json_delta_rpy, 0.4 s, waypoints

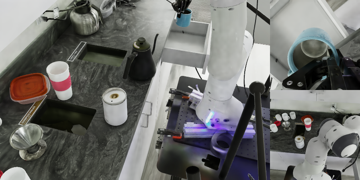R 253 -523 116, 1 1 -100, 61 79 1, 9. Camera 121 816 830, 20 -68 -70, -96 -28 0

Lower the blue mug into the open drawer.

{"arm": {"position": {"x": -41.2, "y": -105.8, "z": -130.1}, "rotation": {"roll": -0.4, "pitch": 0.4, "yaw": -1.2}, "grip": 0.00}}
